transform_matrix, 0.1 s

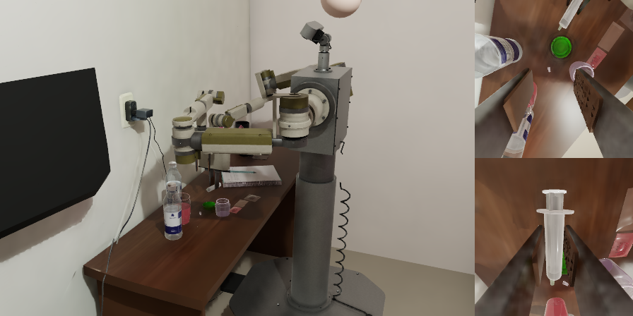R 460 -39 65, -3 9 -100, -99 13 4, 17. L 452 84 197, 2 -4 -100, -91 -42 0, 42. Camera -335 1655 878, 35 -87 -34, -93 -37 0
right matrix: -0.135 -0.990 -0.030 0.460 -0.988 0.132 0.085 -0.039 -0.080 0.041 -0.996 0.065; gripper: 0.017
left matrix: 0.424 -0.905 0.017 0.452 -0.904 -0.425 -0.041 0.084 0.044 0.003 -0.999 0.197; gripper: 0.042

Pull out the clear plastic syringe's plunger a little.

right matrix: -0.481 -0.876 -0.036 0.459 -0.877 0.481 0.017 -0.069 0.002 0.040 -0.999 0.073; gripper: 0.005
left matrix: 0.456 -0.887 0.073 0.463 -0.864 -0.461 -0.201 0.070 0.212 0.029 -0.977 0.166
